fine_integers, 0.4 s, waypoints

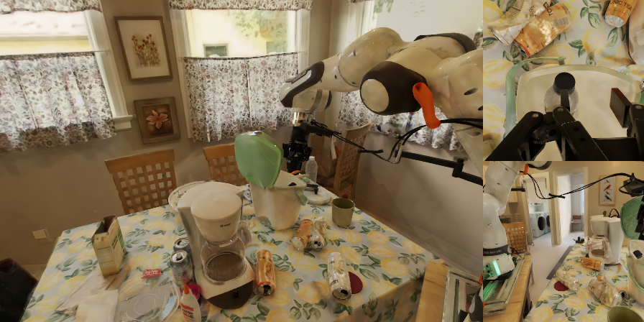R 609 -235 290, -2 36 -93, 37 87 32, 47. Camera 156 550 687, 64 -67 -37, -74 -67 -7
60886,-23544,29019,-5695,-29541,-5384,4656

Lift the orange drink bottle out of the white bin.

61673,-24720,25128,-5401,-28445,-4044,4684
